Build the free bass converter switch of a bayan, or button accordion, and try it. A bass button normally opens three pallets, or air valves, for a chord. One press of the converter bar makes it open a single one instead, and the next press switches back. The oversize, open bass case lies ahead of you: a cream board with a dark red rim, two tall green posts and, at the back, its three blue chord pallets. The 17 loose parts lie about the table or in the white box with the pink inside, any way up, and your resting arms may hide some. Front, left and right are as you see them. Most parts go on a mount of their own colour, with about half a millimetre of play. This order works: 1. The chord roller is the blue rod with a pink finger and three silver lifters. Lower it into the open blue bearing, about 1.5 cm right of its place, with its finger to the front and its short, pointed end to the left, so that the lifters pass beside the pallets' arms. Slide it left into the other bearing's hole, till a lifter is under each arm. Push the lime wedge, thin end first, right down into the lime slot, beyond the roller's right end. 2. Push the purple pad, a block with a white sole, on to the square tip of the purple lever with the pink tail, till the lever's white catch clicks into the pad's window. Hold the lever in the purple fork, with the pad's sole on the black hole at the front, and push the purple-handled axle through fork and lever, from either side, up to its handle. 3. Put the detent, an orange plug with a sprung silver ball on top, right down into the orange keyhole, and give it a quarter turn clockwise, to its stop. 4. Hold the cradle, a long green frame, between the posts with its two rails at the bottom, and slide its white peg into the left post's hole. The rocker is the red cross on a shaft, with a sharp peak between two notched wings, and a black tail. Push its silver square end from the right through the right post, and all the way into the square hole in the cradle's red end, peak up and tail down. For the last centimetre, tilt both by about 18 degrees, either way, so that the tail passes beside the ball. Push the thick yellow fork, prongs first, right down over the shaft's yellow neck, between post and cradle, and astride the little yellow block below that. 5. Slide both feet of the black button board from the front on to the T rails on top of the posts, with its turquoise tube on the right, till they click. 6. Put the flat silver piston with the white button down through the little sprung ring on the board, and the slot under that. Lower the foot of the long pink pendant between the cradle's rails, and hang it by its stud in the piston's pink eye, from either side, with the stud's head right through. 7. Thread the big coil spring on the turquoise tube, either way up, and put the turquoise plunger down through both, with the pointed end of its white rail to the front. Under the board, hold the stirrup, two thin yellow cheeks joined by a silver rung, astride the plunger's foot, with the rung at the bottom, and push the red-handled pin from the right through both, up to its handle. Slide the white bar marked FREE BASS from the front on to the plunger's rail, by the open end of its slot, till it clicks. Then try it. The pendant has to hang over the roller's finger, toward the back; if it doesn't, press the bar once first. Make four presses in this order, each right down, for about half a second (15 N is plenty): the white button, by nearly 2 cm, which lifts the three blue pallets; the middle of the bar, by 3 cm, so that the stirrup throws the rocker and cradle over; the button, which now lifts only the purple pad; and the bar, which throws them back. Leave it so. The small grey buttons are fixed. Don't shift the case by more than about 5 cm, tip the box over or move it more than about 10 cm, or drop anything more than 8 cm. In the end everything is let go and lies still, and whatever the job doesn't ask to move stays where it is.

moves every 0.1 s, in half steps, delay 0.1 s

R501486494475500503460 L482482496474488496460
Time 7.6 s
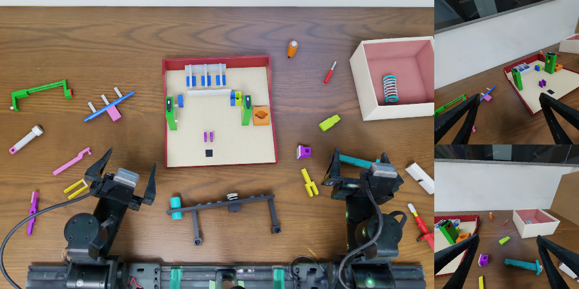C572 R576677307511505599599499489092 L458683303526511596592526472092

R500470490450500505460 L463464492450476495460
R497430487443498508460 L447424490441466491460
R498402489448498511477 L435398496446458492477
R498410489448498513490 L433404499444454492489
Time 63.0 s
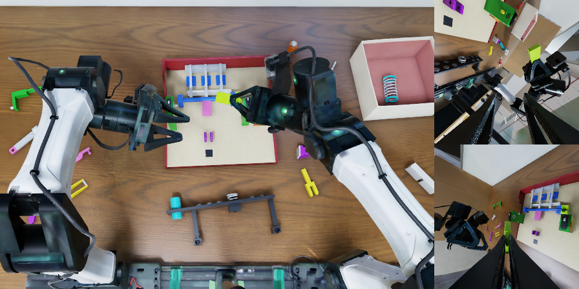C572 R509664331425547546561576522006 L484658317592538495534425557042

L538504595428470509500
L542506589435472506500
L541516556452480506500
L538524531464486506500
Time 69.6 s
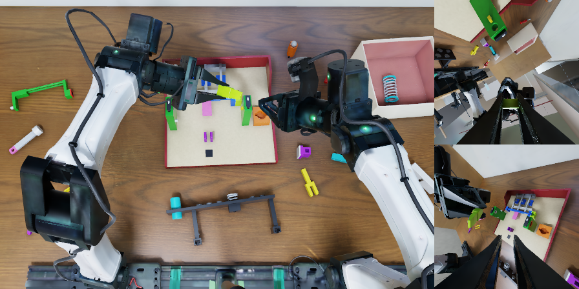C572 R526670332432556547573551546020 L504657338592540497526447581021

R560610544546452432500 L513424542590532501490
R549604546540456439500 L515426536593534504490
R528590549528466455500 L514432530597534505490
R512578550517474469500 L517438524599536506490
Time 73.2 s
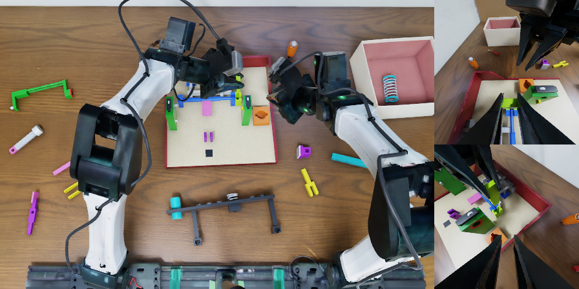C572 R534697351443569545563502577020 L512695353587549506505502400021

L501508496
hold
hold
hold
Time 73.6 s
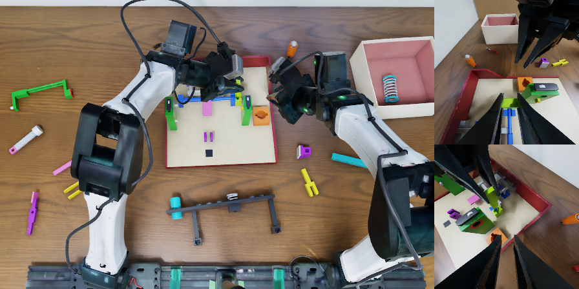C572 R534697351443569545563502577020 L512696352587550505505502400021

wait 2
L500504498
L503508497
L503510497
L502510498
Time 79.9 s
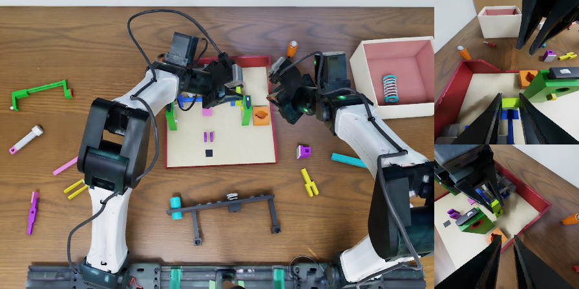C572 R534697351443569545563502577020 L513706352587550505505502400031

L500494500
L500492498
L500492500
L484482500
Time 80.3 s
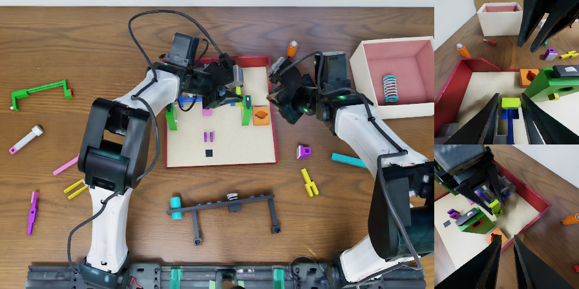C572 R534697351443569545563502577020 L513707352586551506505502400034

L467476503501500496500
L446460502
L426442508507498495500
L439420515511498496509
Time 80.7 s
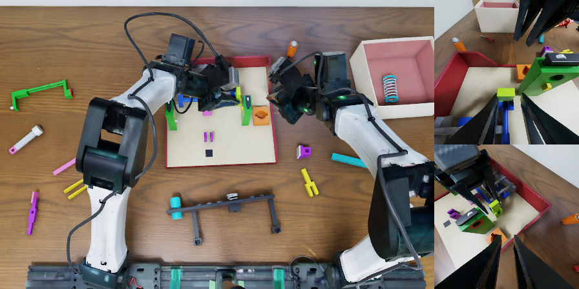C572 R534697351443569545563502577020 L508708350585552502505497400034

L462402522515498495509
L481386529520498494505
L483378529517496496500
L471372528515492497500
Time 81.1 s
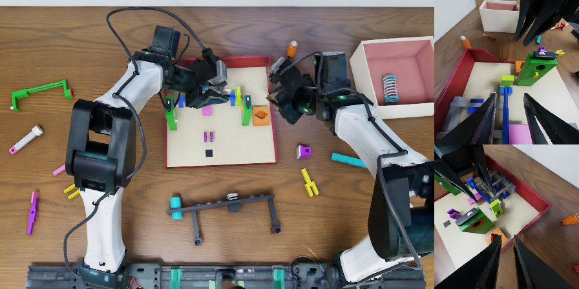C572 R534697351443569545563502577020 L503701351585553502506495400043

L463366529515490499500
L440382530513484505500
L422400530512478511500
L410418527509474514500
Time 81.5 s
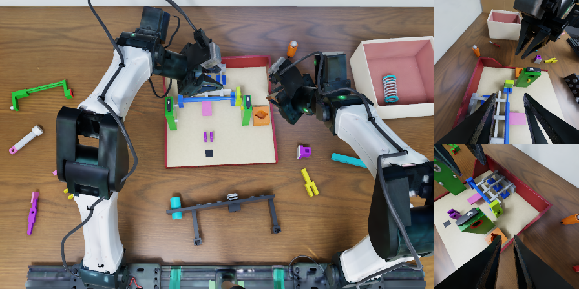C572 R534697351443569545563502577020 L498688353583555505511493401043

L403438523508472518500
L402450519506472520500
L398458514504470519500
L421462513507476516500
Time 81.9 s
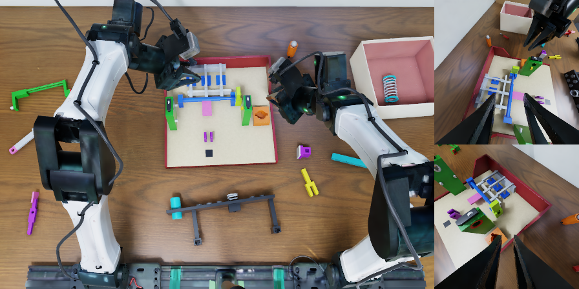C572 R534697351443569545563502577020 L484684355577562514524492403043

L421466507505476515500
L415476497498476516500
L405484493496472518500
L398490490496470520500
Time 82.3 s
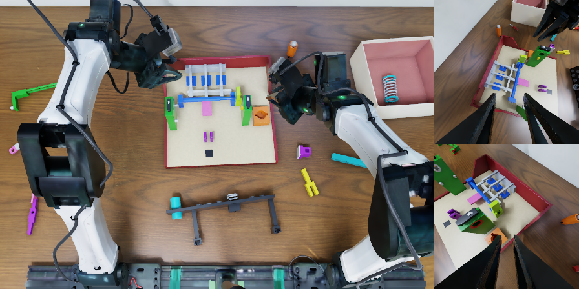C572 R534697351443569545563502577020 L473683356570568521534493406043

L400494482493470521500
L416494481492474517500
L415496479492474517500
L411500474490472516500
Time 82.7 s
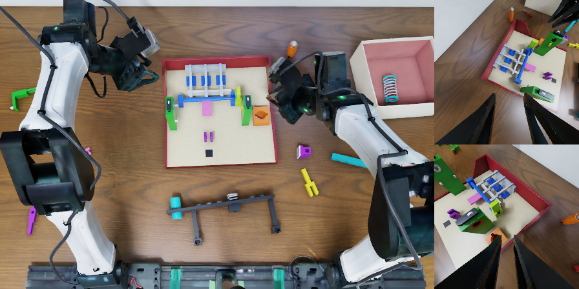C572 R534697351443569545563502577020 L460684354561575526546493412043

L406502469490470518500
L403500464490470518500
L404502460490470518500
L405502458489468520500
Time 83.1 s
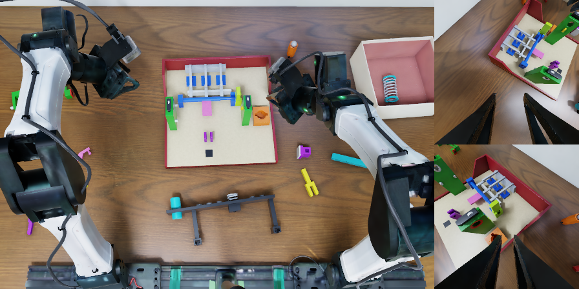C572 R534697351443569545563502577020 L448687351551581527557491418043

L426498465490474516500
L429498462490476516500
L424502454488474516500
L413506448488470518500
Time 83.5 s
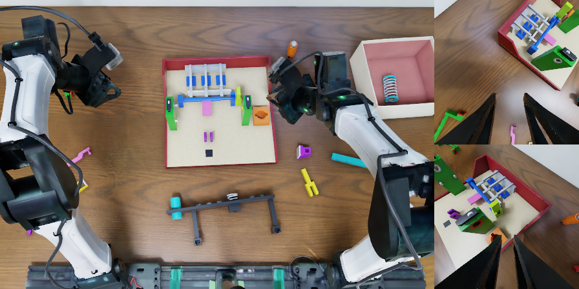C572 R534697351443569545563502577020 L438689346542586527566491426043

L428500457491474514500
L431500452491476514500
L431500444488474516500
L420504437486472517500
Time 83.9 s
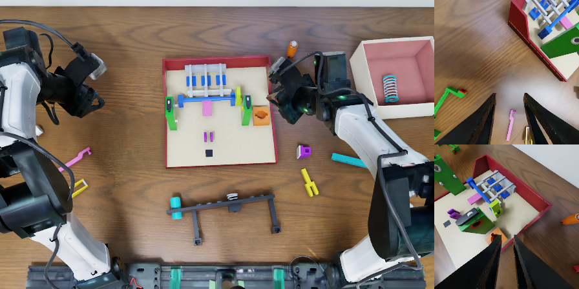C572 R534697351443569545563502577020 L428692340534591525574491434043

L434498448490476516500
L436500445488476516500
L437502435486474515500
L428502427484472517500
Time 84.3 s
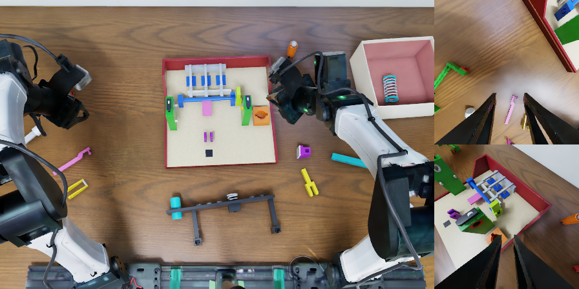C572 R534697351443569545563502577020 L420694335526594523580492441043

L440498440488476516500
L444498436486476515500
L444500428484474515500
L436502418484472517500
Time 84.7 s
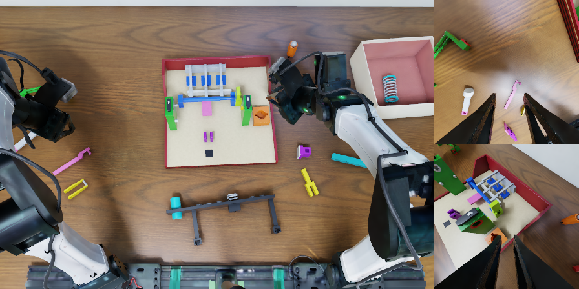C572 R534697351443569545563502577020 L411696325518597517587492451043

L447498433486476515500
L452498430486476515500
L452498422484476515500
L447500408480472516500
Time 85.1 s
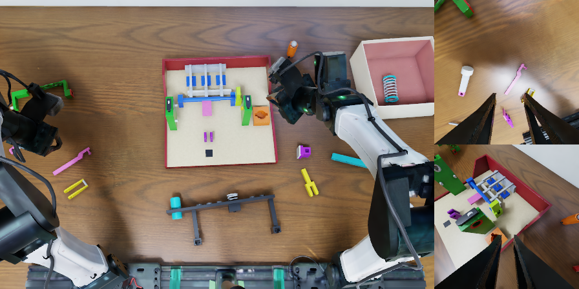C572 R534697351443569545563502577020 L404698316512599510592493461043

L455498425484476515500
L462498424484478515500
L462498414482476515500
L458498403480472516500
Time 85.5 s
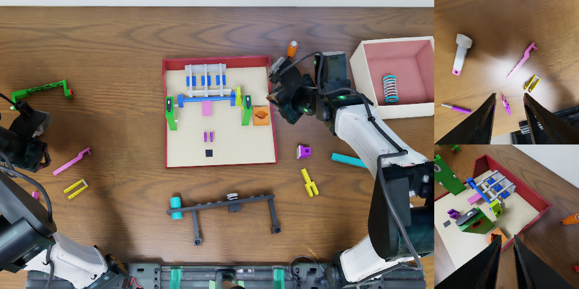C572 R534697351443569545563502577020 L398700306507600502595494471043

L466496421482476515500
L471498420482478515500
L475500419482478515500
L475502417480478514500
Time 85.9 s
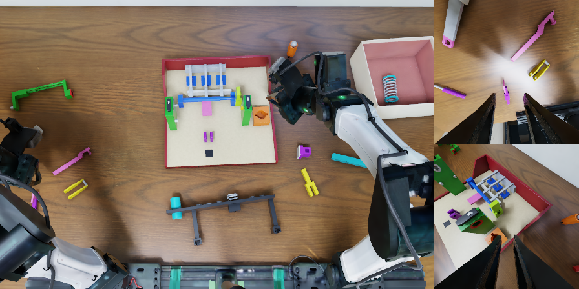C572 R534697351443569545563502577020 L394701296503600494598496481043

L475500427483480513500
L481496447489486512500
L488504461493488511500
L492510470496492509500
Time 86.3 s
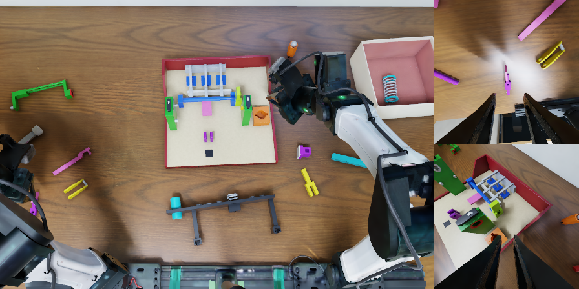C572 R534697351443569545563502577020 L392703287502599486599497487043

L493512474496492507500
L491510475498492508500
L491512477498492508500
L493512478496492507500
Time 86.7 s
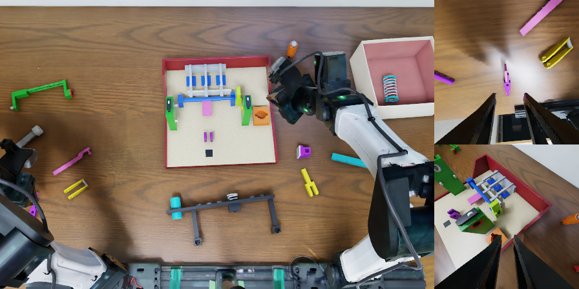C572 R534697351443569545563502577020 L392705286501599486599498488043

L495512478497494505500
L495514478497494505500
L495510478497494505500
L494506480497494505500
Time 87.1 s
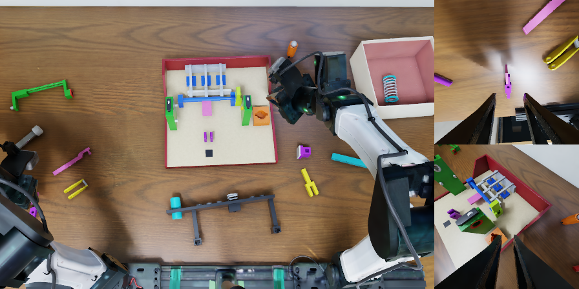C572 R534697351443569545563502577020 L392708285500599486599499489043

L494502480497494505500
L494500482497494503500
L494500482497494503500
L494500482497494503500
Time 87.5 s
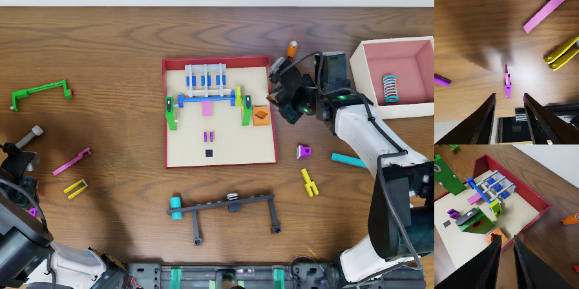C572 R534697351443569545563502577020 L392708285500599486599499489043

L497500485497494503500
L497498493
L497496497
L496494499
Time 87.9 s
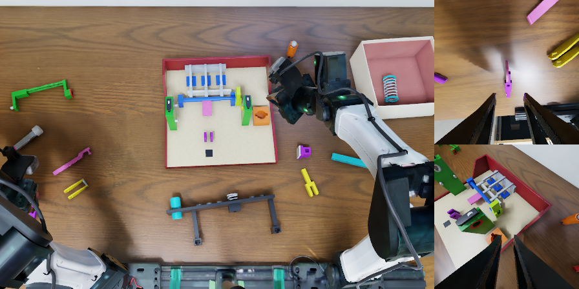C572 R534697351443569545563502577020 L392709283500599484600499491043

L498494500
hold
hold
hold
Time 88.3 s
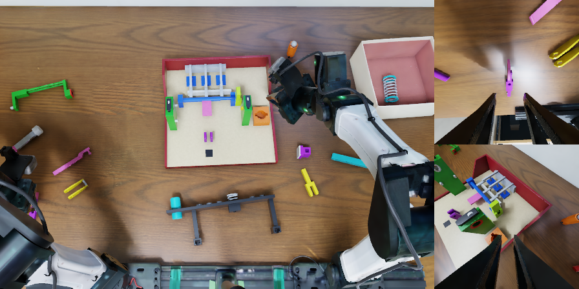C572 R534697351443569545563502577020 L391708283499599484600500492043

hold
L500516498
L501530496
L503534495
L504532493
L504532493
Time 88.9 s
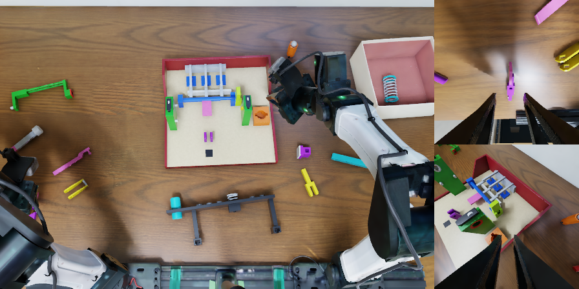C572 R534697351443569545563502577020 L391711283497599486600502492043

L504532493497502497500
L506530493495502495500
L508530493493502494500
L506530493495502495500
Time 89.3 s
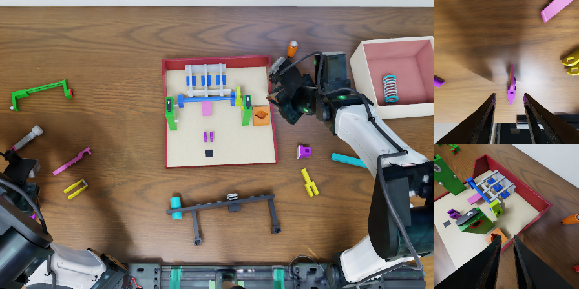C572 R534697351443569545563502577020 L391714282496599487600503493043

L506532493495502495500
L506528493495502495500
L506522493495502495500
L506518493495502495500
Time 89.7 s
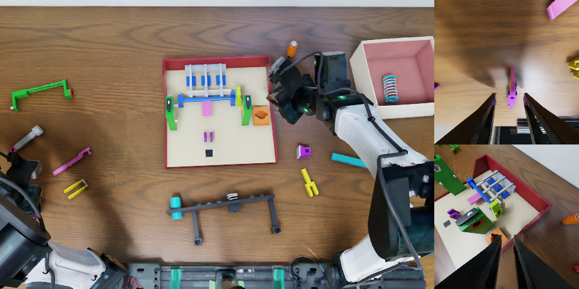C572 R534697351443569545563502577020 L391716282496599486600503493043

L505516495495502495500
L505516495495502495500
L505516495495502495500
L503512497
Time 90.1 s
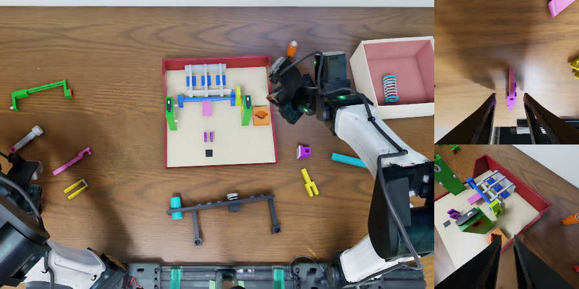C572 R534697351443569545563502577020 L391717282497599485600502493043

L502506498
hold
hold
L500502500500502498460
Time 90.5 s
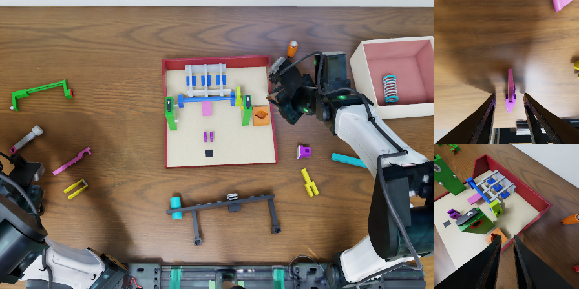C572 R534697351443569545563502577020 L391718282498599484600501492043

L500500500500502500460
L500500500500502500480
L500500500500500500487
L500500500500500500487
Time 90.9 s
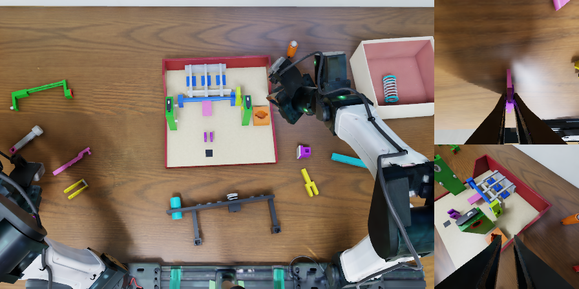C572 R534697351443569545563502577020 L391718281498599484600501492013

L500500500500500500487
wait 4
R514498485491510502528
R529494470480522506528
R540488449471536512513
R550476441468544513500
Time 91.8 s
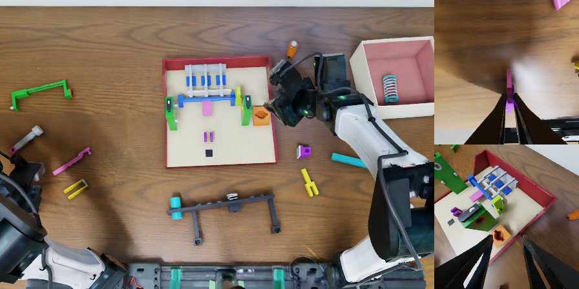C572 R535699348444572541566508575047 L391718281498599484600501492013

R559476427462556516500
R561480417457564517500
R562486407451572520500
R560490403449578519500
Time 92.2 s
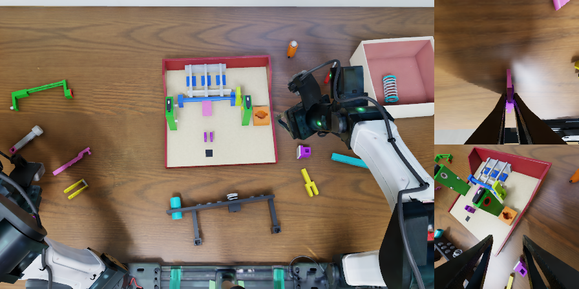C572 R543695334449577538581528552047 L391718281498599484600501492013

R557496408447582519500
R552500413447584519500
R547506428447586517500
R541508437448588515500
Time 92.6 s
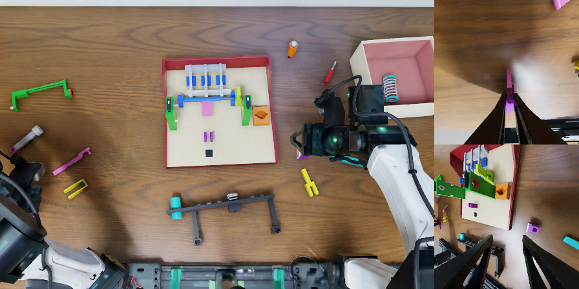C572 R550694318455583533589545508047 L391718281498599484600501492014

R537510453448588513500
R535512461446590513500
R533512479447592509500
R530508494449592507500
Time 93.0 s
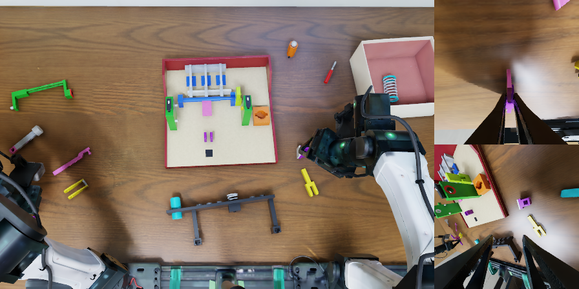C572 R553695309461589524579546459047 L391718281498599484600501492014

R527510518452594504500
R524510532453594500500
R524516540451594497500
R523518544452594495500
